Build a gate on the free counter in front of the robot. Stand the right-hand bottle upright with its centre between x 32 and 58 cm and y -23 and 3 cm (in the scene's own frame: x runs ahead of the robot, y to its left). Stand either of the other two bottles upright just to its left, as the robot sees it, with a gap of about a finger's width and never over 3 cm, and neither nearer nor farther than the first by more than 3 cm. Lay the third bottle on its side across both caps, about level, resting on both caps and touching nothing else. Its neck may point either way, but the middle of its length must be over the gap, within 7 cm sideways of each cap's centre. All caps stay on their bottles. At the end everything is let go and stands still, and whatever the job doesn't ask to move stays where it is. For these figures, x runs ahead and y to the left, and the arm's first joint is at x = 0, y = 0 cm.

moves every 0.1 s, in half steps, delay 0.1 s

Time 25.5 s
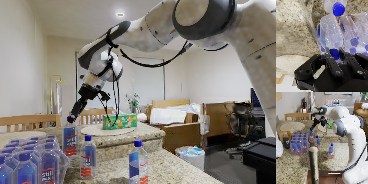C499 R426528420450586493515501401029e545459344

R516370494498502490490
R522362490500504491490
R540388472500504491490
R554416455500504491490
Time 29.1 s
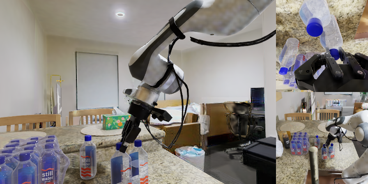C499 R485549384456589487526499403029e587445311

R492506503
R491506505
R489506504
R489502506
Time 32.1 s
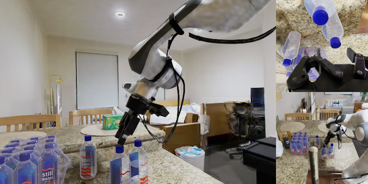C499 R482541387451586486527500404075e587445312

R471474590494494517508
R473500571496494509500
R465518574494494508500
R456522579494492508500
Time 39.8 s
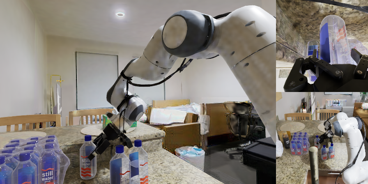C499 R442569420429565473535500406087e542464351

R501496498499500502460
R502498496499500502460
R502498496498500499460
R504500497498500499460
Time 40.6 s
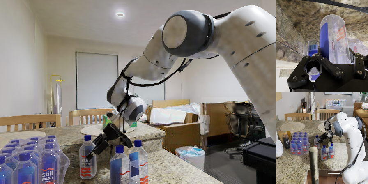C499 R442568420428564474535500406067e542464351

R508426493508488473490
R510416489512484461490
R510412487514484456490
R518420486516484452490
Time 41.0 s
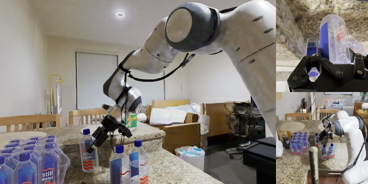C499 R443560419438573473541501409067e543461348

R526428488517484450490
R535436487517484449490
R539440487517484449490
R544446485517486449490
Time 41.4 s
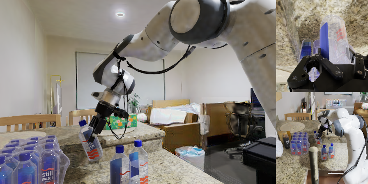C499 R446549416460588475550498413067e544459343

R549448485519486449490
R554454483519486449490
R557456482520486448490
R560462480522486448490
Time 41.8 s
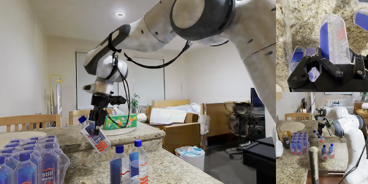C499 R453543412485597480557492419067e544458340

R560464480522486448490
R561468478524486449490
R563468479524486449490
R564468477525486452490
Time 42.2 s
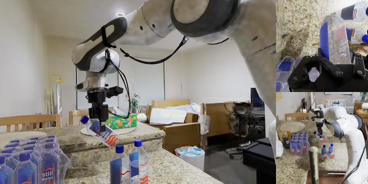C499 R461539408511599489563484424067e542458337

R564468477525486452490
R564466477525486452490
R564466477525486452490
R562466476525486452490
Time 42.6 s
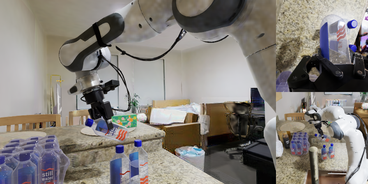C499 R470537403536593500565475429067e541457333

R562466476527486453490
R563468474527484453490
R564472472527484453490
R565480471522488466490
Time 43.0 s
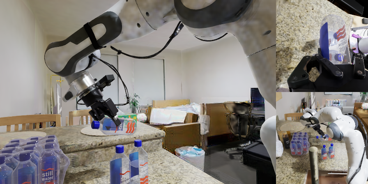C499 R479533398557581513565465432067e540457330

R561484473518494480490
R558486476513498491490
R555482482511500496490
R544482485510500498490
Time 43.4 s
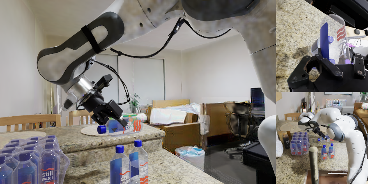C499 R486533394566573520563460433067e541456327

R534488489511500501490
R527496490511500501490
R520502494511500501490
R517506497511498501490
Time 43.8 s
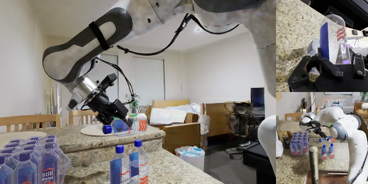C499 R491533392567572519562459433067e545454326

R513508500512498503490
R511508501512498503490
R505502503512498503490
R502498505511498505490
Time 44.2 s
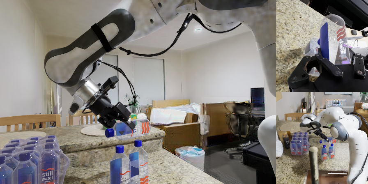C499 R493535390568571519562458433067e546453326

R499494506511498505490
R498492508511498505490
R498492508511498505490
R498492508511498505490
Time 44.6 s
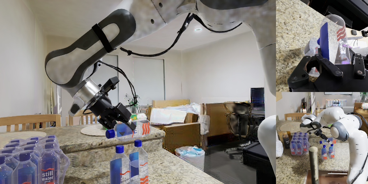C499 R493535390568571519562459433067e547453326

R499492506509500504490
R501494503507500503490
R501498503
hold
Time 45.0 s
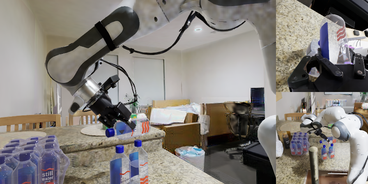C499 R493534391566571523563463432067e548452325

hold
hold
hold
hold
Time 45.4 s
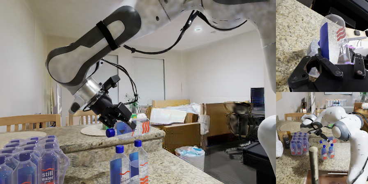C499 R493534391566571523563464432067e549452325

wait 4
R495510502
R495516502
R495522502
R496524500
R496524498
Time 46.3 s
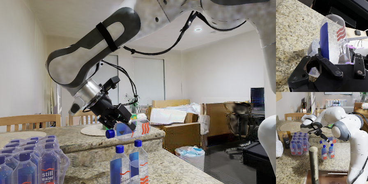C499 R493536391566572523564464432067e549452325

R496524498
R498524499
R498522499
R499516497
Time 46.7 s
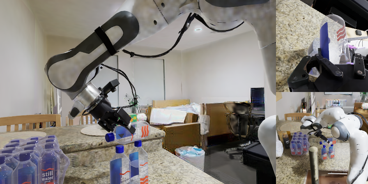C499 R492538391566571524564464432067e547452325

R499510497
R499508497
R499506497
R499506497
R499506497
R499504497
R499504497
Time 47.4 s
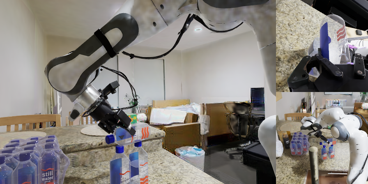C499 R492540392566571524563464432067e547453326

R499502497
R499502497
R497500496
R499500497
hold
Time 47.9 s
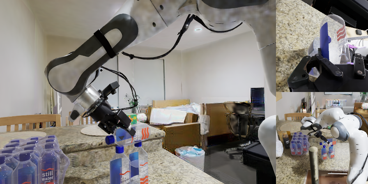C499 R492540391566571523563463432067e547453326

hold
hold
R498498499500500500521
R498498499500500500521
R498498499500500500521
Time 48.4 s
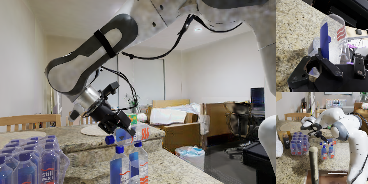C499 R492540391566571523563463432069e547453326

R498498499500500500515
R488488497500500500507
R478476494
R462456487
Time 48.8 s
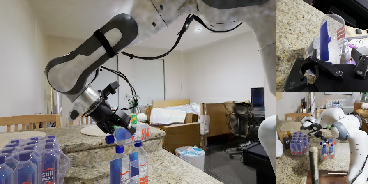C499 R492540391566572523563464432088e547453326

R449438481
R437414475
R427398472498500495500
R430398476499500493500
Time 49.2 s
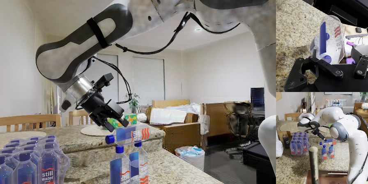C499 R485531388564573523564466431088e545454325

R436404481497498492500
R456436490497498492500
R475466497497498492500
R489486499497500492500
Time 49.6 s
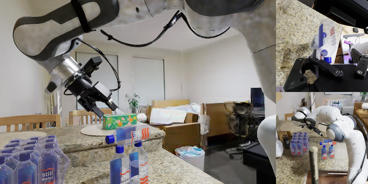C499 R476519385564573524564466431088e539456325

R498494499497500492500
R503496499497500492500
R503494499496500494500
R502494501
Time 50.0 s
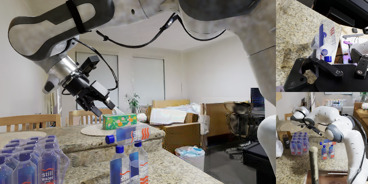C499 R475518385565572523563465431088e537458325

R502496501
hold
hold
hold
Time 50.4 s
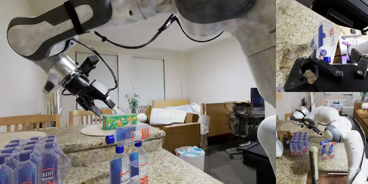C499 R476517385566571523563463432088e536458326

hold
hold
hold
hold
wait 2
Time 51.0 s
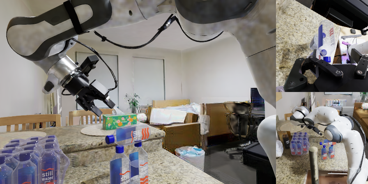C499 R476517385566571523563463432088e536458325

hold
hold
hold
hold
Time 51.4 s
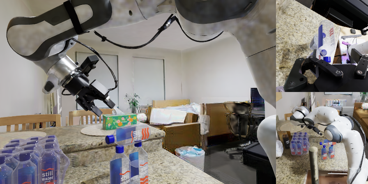C499 R476517385566571523563463432088e536458325

hold
hold
hold
hold
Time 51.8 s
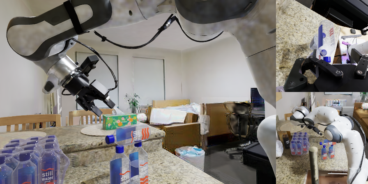C499 R476517385566571523563463432088e536458325

done
